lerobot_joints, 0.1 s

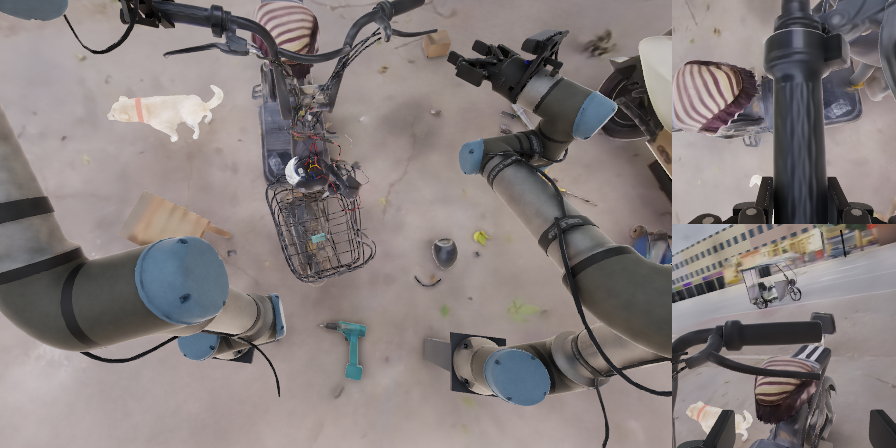R joints -74 -107 -100 17 121 8, 689 -184 940, 69 71 -12, 68 -70 -23, 87. L joints -69 -95 -53 -100 79 108, 591 413 1074, 40 -6 -92, -92 -3 -40, 36. Camera 72 9 1457, 31 8 -95, 11 -99 -5
{"right_j1.pos": -74.4, "right_j2.pos": -107.0, "right_j3.pos": -100.3, "right_j4.pos": 17.4, "right_j5.pos": 120.9, "right_j6.pos": 8.3, "right_grip.pos": 100, "left_j1.pos": -68.6, "left_j2.pos": -95.4, "left_j3.pos": -52.6, "left_j4.pos": -99.9, "left_j5.pos": 79.2, "left_j6.pos": 107.7, "left_grip.pos": 42}

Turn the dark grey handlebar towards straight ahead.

{"right_j1.pos": -74.4, "right_j2.pos": -107.0, "right_j3.pos": -100.3, "right_j4.pos": 17.4, "right_j5.pos": 120.9, "right_j6.pos": 8.3, "right_grip.pos": 100, "left_j1.pos": -68.4, "left_j2.pos": -95.8, "left_j3.pos": -52.2, "left_j4.pos": -99.8, "left_j5.pos": 79.0, "left_j6.pos": 108.3, "left_grip.pos": 0}
